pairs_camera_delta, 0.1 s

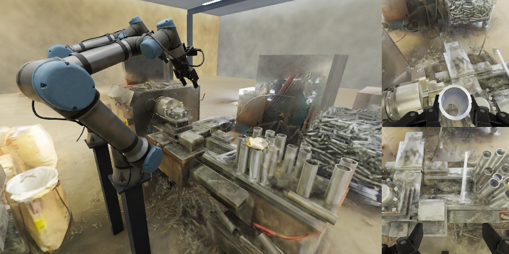R 0 -214 932, 37 69 63, 65 29 -70, 88. L -182 -476 1279, 57 61 54, 44 33 -84, 44. Camera 1496, 0 -93 -37

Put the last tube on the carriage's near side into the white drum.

L: position x=-55 y=-42 z=+1 rotation rx=+0.0 ry=-3.6 rz=-1.9 grip=-40
